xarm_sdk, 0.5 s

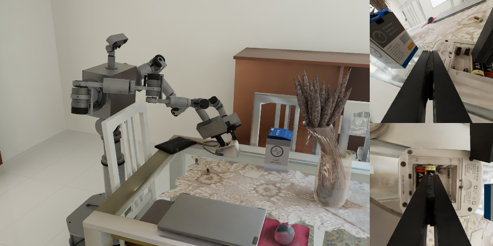R 564 85 59, 43 34 -84, 89 0 45, 0. L 618 133 87, 50 -82 -29, -83 -36 -43, 0. Camera 982 -1680 836, -32 88 -34, 94 34 0
right.set_servo_cartesian([564.5, 84.8, 59.2, 151.5, -17.7, 99.5])
right.set_gripper_position(0)
left.set_servo_cartesian([618.3, 133.3, 86.7, -123.9, -58.9, -118.6])
left.set_gripper_position(0)

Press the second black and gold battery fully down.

right.set_servo_cartesian([558.6, 83.7, 71.1, 151.3, -17.5, 99.8])
left.set_servo_cartesian([617.5, 134.1, 84.7, -126.1, -58.3, -117.0])
